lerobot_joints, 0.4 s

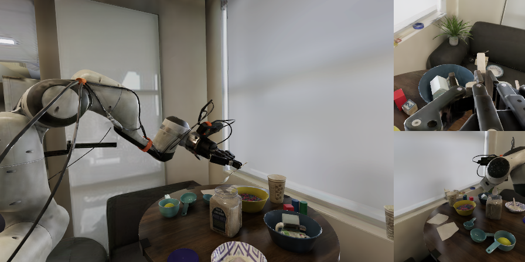R joints -16 -3 38 -117 -72 103 -68, 600 -9 254, 42 -84 -35, -89 -45 0, 11. Camera 171 -552 425, 44 89 -7, 90 -44 -2
{"j1.pos": -15.9, "j2.pos": -2.7, "j3.pos": 37.6, "j4.pos": -117.1, "j5.pos": -72.1, "j6.pos": 102.8, "j7.pos": -67.8, "grip.pos": 12}

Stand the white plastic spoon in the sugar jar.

{"j1.pos": -15.8, "j2.pos": -0.3, "j3.pos": 37.9, "j4.pos": -120.4, "j5.pos": -74.6, "j6.pos": 103.3, "j7.pos": -62.4, "grip.pos": 0}
